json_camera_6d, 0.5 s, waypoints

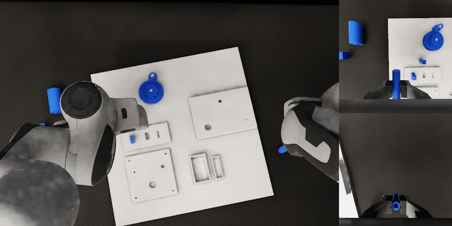R 355 11 1062, -1 21 98, 100 7 -1, 11. L -146 44 1046, 1 23 97, 98 -17 3, 13. Camera 1121, 0 -21 -98
{"right": {"position": [0.355, 0.011, 1.062], "rotation": [0.074, -0.975, 0.209, 0.997, 0.074, -0.008], "gripper": 0.011}, "left": {"position": [-0.146, 0.044, 1.046], "rotation": [-0.175, -0.957, 0.232, 0.984, -0.172, 0.032], "gripper": 0.013}}

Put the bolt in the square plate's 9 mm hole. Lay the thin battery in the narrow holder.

{"right": {"position": [0.356, 0.013, 1.058], "rotation": [0.065, -0.974, 0.216, 0.998, 0.062, -0.020], "gripper": 0.004}, "left": {"position": [0.013, 0.103, 1.045], "rotation": [-0.192, -0.960, 0.205, 0.981, -0.187, 0.044], "gripper": 0.000}}
